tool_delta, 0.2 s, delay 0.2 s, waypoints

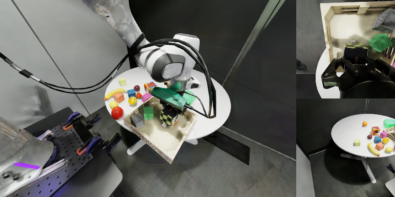R 111 391 328, -2 100 -4, -75 1 66, 68. Camera 468, -1 65 76, 100 2 0

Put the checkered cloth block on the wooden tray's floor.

R485495502499496498460
